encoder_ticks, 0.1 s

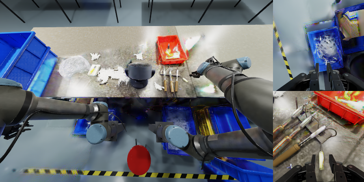R joints -118 -108 -108 -45 117 -70, 516 -531 123, 35 35 -87, 70 -72 0, 35. L joints 11 -109 -101 -61 91 23, 17 838 106, 0 -1 -100, 98 -22 0, 22. Camera 77 -6 758, 37 2 -93, 2 -100 -1
709,815,824,1531,3381,1252,35,2172,808,901,1350,3086,2314,22

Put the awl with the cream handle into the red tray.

709,812,822,1536,3381,1251,35,2172,808,901,1350,3086,2314,22
